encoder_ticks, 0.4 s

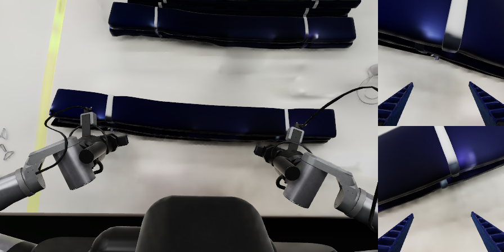R joints -11 -81 33 -140 -37 68 -4, 286 -299 102, 42 -4 -91, -32 -94 -10, 103. L joints -24 79 -42 -133 42 66 11, 324 274 101, 41 -1 -91, 18 -98 10, 102. Camera 159 -9 1003, 24 0 -97, 1 -100 0
1920,1127,2429,455,1626,2825,2005,103,1775,2950,1566,530,2522,2803,2175,102

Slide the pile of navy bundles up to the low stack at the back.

1966,1227,2525,508,1879,2765,1893,103,1837,2876,1482,573,2261,2711,2249,103
